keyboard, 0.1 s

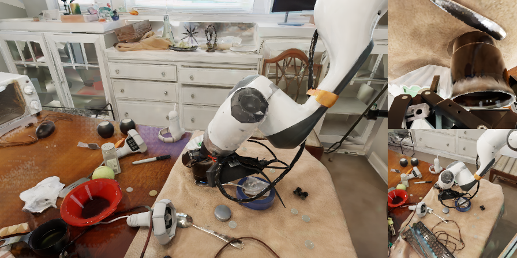R 30 449 551, -20 82 54, -93 1 -36, 84. Camera 511, 0 52 86, 100 0 0

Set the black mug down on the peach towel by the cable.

> x1
